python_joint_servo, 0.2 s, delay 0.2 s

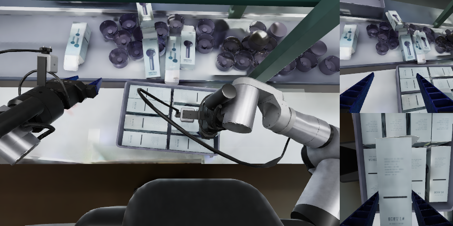R joints -57 -57 46 -123 -77 88 -103, 309 -117 173, 2 26 -97, 100 -9 0, 61. L joints -1 83 10 -137 61 51 40, 424 249 312, 74 -29 -61, -19 -96 23, 85. Camera 167 11 884, 25 -3 -97, 0 -100 3
right.servo_j([-1.003, -0.996, 0.806, -2.140, -1.337, 1.541, -1.799])
right.gripper.move(0.061)
left.servo_j([-0.017, 1.448, 0.178, -2.396, 1.071, 0.898, 0.705])
left.gripper.move(0.085)

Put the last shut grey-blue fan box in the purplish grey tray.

right.servo_j([-1.004, -0.998, 0.807, -2.140, -1.339, 1.540, -1.798])
right.gripper.move(0.058)
left.servo_j([0.103, 1.462, 0.275, -2.405, 1.042, 0.888, 0.816])
